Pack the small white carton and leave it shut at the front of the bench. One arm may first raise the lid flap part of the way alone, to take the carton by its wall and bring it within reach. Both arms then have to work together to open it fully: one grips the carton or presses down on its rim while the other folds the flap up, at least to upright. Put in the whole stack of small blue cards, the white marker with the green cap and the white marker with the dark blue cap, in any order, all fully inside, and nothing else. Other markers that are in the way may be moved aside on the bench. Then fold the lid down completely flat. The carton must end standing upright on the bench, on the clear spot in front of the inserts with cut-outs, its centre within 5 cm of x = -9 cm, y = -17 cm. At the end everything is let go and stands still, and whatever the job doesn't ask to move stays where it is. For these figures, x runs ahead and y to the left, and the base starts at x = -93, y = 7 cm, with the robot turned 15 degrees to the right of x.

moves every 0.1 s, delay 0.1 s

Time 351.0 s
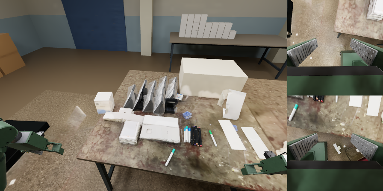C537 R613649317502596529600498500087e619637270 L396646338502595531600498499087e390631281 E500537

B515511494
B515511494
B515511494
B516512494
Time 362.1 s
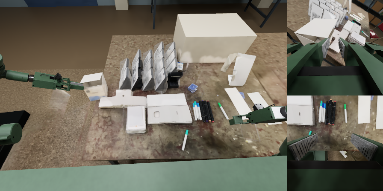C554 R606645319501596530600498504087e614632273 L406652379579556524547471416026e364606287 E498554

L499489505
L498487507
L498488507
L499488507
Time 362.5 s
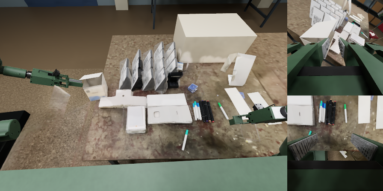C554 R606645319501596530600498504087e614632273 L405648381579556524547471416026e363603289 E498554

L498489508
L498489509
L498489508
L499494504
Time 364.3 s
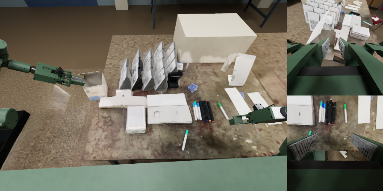C554 R606645319501596530600498504087e614632273 L406651384576562519530493405026e364594296 E498554

L504509500503505503500
L504510500502503502500
L504509500502502502500e503504500
L504510500501502502500
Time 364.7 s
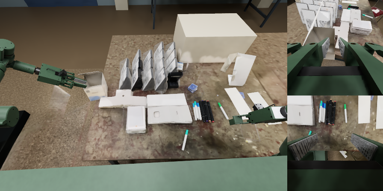C554 R606645319501596530600498504087e614632273 L408655385575564517523498403026e366592298 E498554

L502506500
L502504500e501504499
L503506500
Re501500496 L503508500500500501500
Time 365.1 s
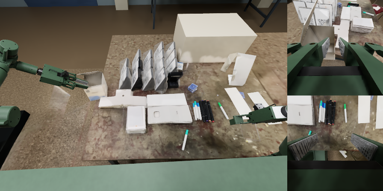C554 R606644319501596529600498504087e613632274 L409657385574565516522500402026e367592298 E498554

Re502498495 L502507500
Re500498496 L502506500
Re499499496 L502506500
Re499499496 L502504500
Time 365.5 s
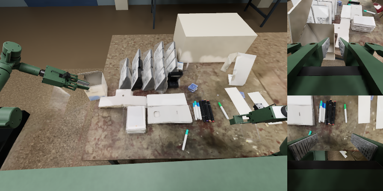C554 R606644319501596529600498504087e614632274 L410659385573566516522500402026e368593298 E498554

Re500499495 L501503500500500501500
Re500499495 L501504500
Re499499495 L502505500e502497501
Re499499495 L501504500e502496501
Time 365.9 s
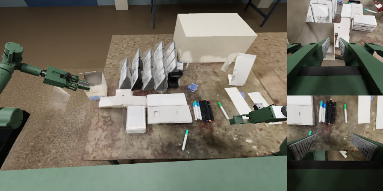C554 R606644319501596529600498504087e614632274 L411661385573566516522500402026e368593298 E498554

Re499499495 L501503500
Re499499495 L501503501
Re499499495 L501503500
Re499499495 L501502500
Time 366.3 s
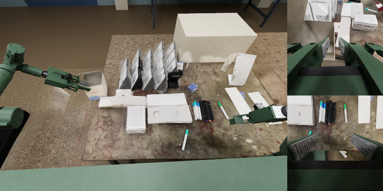C554 R606644319501596530600498504087e614632274 L411662385573566516522500402026e369593299 E498554

Re499499495 L501503500
Re499499495 L501503500500500501500
Re499499495 L501503500
Re499499495 L501503500e502495501
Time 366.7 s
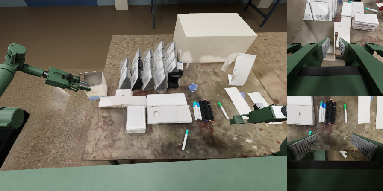C554 R606644319501596529600498504087e614632274 L412663385572567516522500402026e369593299 E498554

Re500499495 L501503500e502495502
hold
L501501500
hold
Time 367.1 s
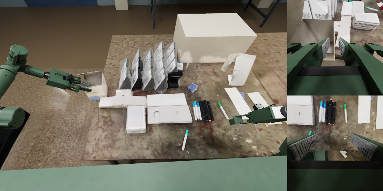C554 R606645319501596529600498504087e614632273 L412665385572567516522500402026e370593299 E498554

hold
hold
hold
hold
L500500500500500501475
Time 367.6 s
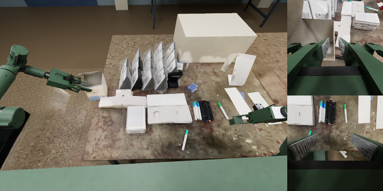C554 R606645319501596530600498504087e614632273 L412665385572567516522500402026e370593299 E498554

L500500500500500500475
L500500499499500500486
hold
hold
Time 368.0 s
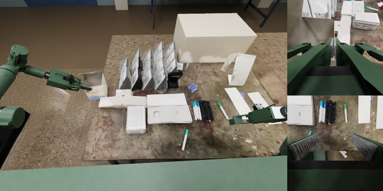C554 R606645319501596530600498504087e614632273 L412665385572568516522500402003e370593299 E498554

hold
L500494500
L500488500
L500486500
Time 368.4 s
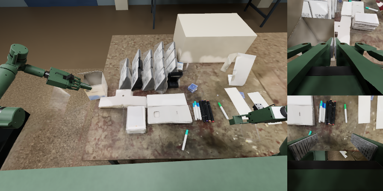C554 R606645319501596530600498504087e614632273 L412663385572568516522500402003e370593299 E498554

L499486500
L499489501
L500489501
L500486500
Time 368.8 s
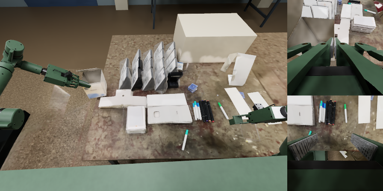C554 R606645319501596530600498504087e614632273 L412658385572568516522500402003e369594298 E498554

L500486500
L500487500
L500488500
L500494501
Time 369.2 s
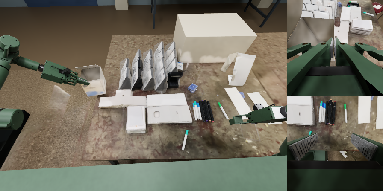C554 R606645319501596530600498504087e614632273 L412652385572568516522500402003e368594298 E498554

hold
hold
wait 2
L500489496500501500499e496499499
L503465486499506501499e488491499
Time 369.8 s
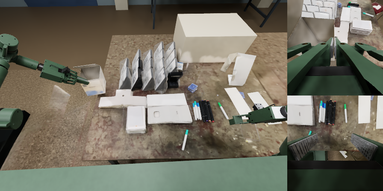C554 R606645319501596530600498504087e614632273 L413650385572568516522500402003e367593298 E498554

L505447469497511504499e480481501
L505443454496514507499e476478499
L503457450495513509499e479480498
L500477463496509507499e487486499
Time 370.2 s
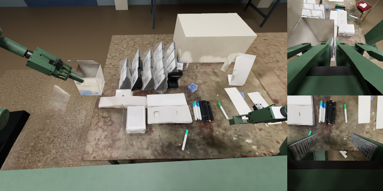C554 R606645319501596530600498504087e614632273 L415630369568573499505494400003e360587297 E498554

L499492487499504503499e495494500
L499499498
hold
hold
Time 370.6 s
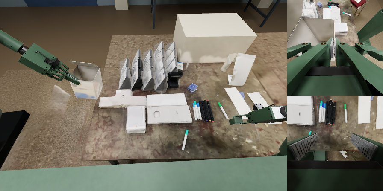C554 R606645319501596530600498504087e614632273 L415626363565576494499492400003e360586298 E498554

hold
L519506497499502501499e508504503
L570519484499508502499e529517509
L628526460500514502499e553531511
L665517428501519498499e570537508
L600504449501513497499e544522503
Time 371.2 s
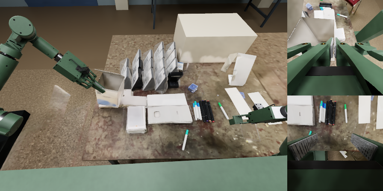C554 R606645319501596530600498504087e614632273 L465634347561577482481492402003e375594301 E498554

L588491441501511494499e541518498
L616477413502514490499e555522495
L582477427501512491499e542515494
L528489472500504496499e515505497
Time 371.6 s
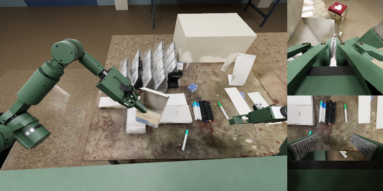C554 R606645319501596530600498504087e614632273 L500628323565571474466497406003e393601301 E498554

L504498495
hold
hold
hold
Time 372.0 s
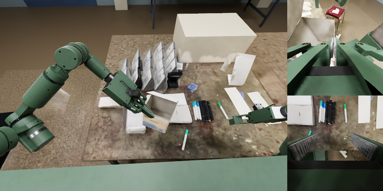C554 R606645319501596530600498504087e614632273 L505627318566570473463498407003e398604299 E498554

L509517494e507511492
L529551476500502499499e523536473
L543569457501504498499e534550456
L535551460501503498499e527537462
L516520480e512515482
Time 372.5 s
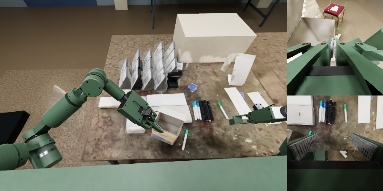C554 R606645319501596530600498504087e614632273 L517647308566569472461501408003e405616289 E498554

L502502496
hold
hold
hold
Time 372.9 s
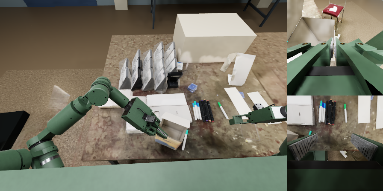C554 R606645319501596530600498504087e614632273 L520650305567569472460501408003e408620285 E498554

hold
L500506501
L499511501499500500499
L499512501
L500511501
L500509500499500500499e505505493
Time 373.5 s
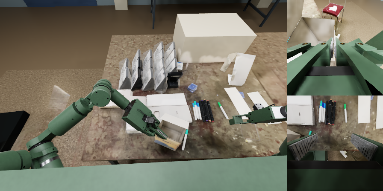C554 R606645319501596530600498504087e614632273 L520654305567568471460500408003e408621284 E498554

L500506500e506504493
L500504500
L499506501
L500507501
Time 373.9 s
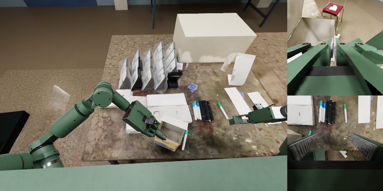C554 R606645319501596530600498504087e614632273 L519657305567568470460499408003e409622282 E498554

L500506500499500499499
L500505500
L500505500
L500504500
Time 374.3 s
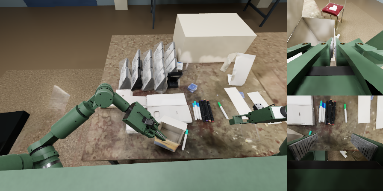C554 R606645319501596530600498504087e614632273 L519660305568567470460499408003e409623281 E498554

L500503501
L500503501e505501496
L500503500e505502496
L500502499
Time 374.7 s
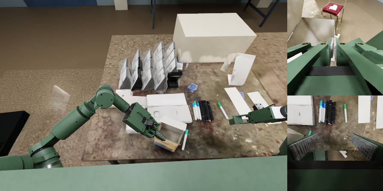C554 R606645319501596530600498504087e614632273 L519662306567567470460499408003e409624280 E498554

hold
L500501500
L500502500
L500502500
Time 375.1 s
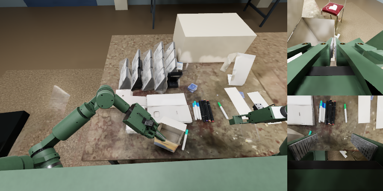C554 R606645319501596530600498504087e614632273 L519663305568567470460499408003e409624280 E498554

L500502500
L500502500
L500502500
L500502500
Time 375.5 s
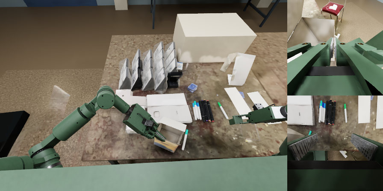C554 R606645319501596530600498504087e614632273 L519664305568567470460499408003e409624279 E498554

L500502500
L500502500
hold
L500501500
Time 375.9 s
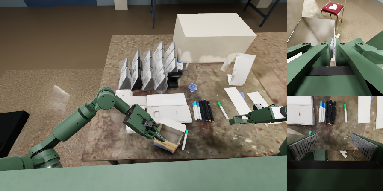C554 R606645319501596530600498504087e614633272 L519665305568567470460499408003e409625279 E498554

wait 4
R500501501e501500498
R500504503502502499500e503502492
R501508506503505497500e505504484
R501512508504506496500e508505478
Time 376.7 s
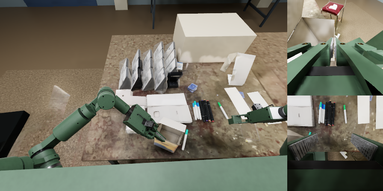C554 R606647321504595532600496501087e615634268 L519665305568567470460499408003e409625279 E498554

R501514510506506495500e510506470
R500515510508505495500e511506464
R496516510510503494500e513504458
R490516508511501494500e514502455
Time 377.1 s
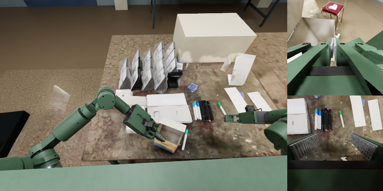C554 R605652326512590542599490493087e619636256 L519665305568567470460499408003e409625279 E498554

R483515504511498495500e513499454
R473512501512494496500e514496452
R463510494512490498500e514492453
R453507487511488500500e513489453
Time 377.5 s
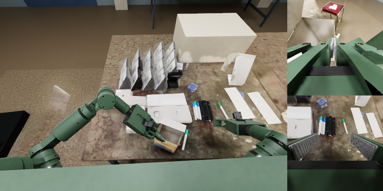C554 R595657328514579560599486496087e625635237 L519665305568567470460499408003e409625279 E498554

R444505479509486502500e511487457
R439500473508485505500e511485460
R441498468506485506500e511484464
R446496466505486506500e510484470
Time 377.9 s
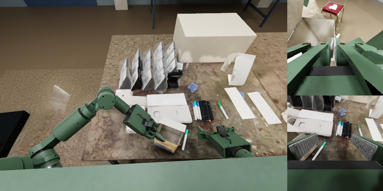C554 R570657319495569573598490515087e630630220 L519665305568567470460499408003e409625279 E498554

R454494468503489506500e508486476
R465494475502492505500e504490483
R480496485501495504500e504493490
R494499494e503497497
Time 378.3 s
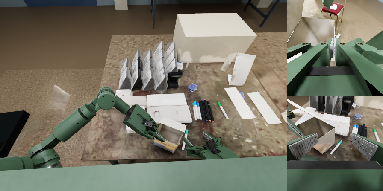C554 R552655307478564574595498530087e633625210 L519665305568567470460499408003e409625279 E498554

hold
hold
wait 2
R499498502502499499500e502500503
R494494506508497498500e511498510
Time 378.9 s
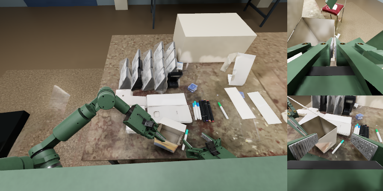C554 R551655306477563574595498531087e635624210 L519665305568567470460499408003e409625279 E498554

R488491508514493498500e524495519
R482491504518488498500e533490526
R477495494519484497500e536485530
R477505482516481496500e534483529
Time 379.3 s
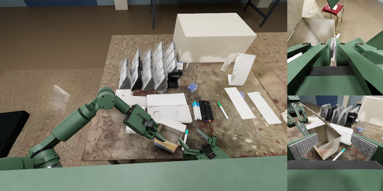C554 R545651308467546583590488543087e645621218 L519665305568567470460499408003e409625279 E498554

R481512475513480496500e531481525
R488517474508483496500e524482519
R495513482504490497500e514489511
R500505494502497499500e504496504
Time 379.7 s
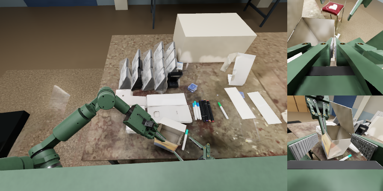C554 R537656298447534578575476561087e657614228 L519665305568567470460499408003e409625279 E498554

hold
hold
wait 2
R495499503
R490498506
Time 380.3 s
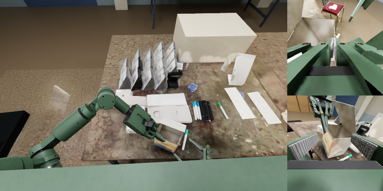C554 R537657297446534577574475562087e657614229 L519665305568567470460499408003e409625279 E498554

R488496506
R488496506
R489497506
R491496507
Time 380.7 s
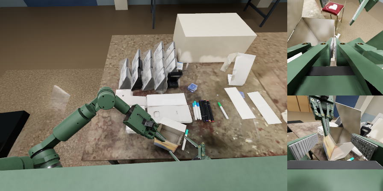C554 R532656299446534577574475562087e653618229 L519665305568567470460499408003e409625279 E498554

R491494508
R491493508
R491493508499500500500
R493494506
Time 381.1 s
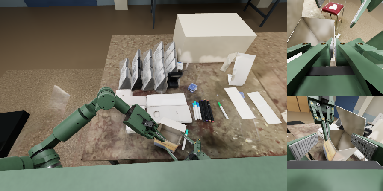C554 R528654302446534577574475562087e650621230 L519665305568567470460499408003e409625279 E498554

R498492505
R502490507
R503489508
R503489508
